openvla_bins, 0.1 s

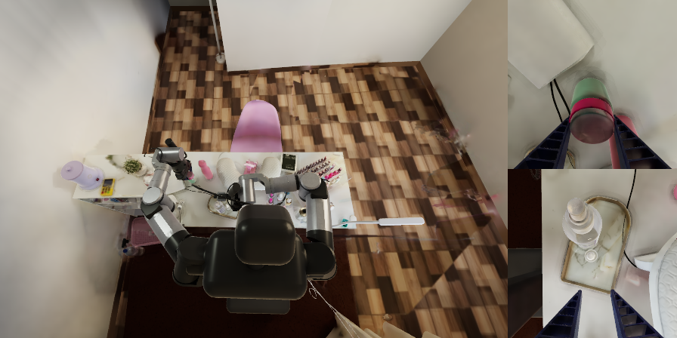R -115 181 1108, -37 34 86, 0 -93 37, 35. L -394 38 1228, 1 38 92, 27 -89 36, 49. Camera 1234, -1 -38 -92

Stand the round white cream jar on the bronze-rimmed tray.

139 126 127 127 126 125 115 128 128 128 128 128 128 91
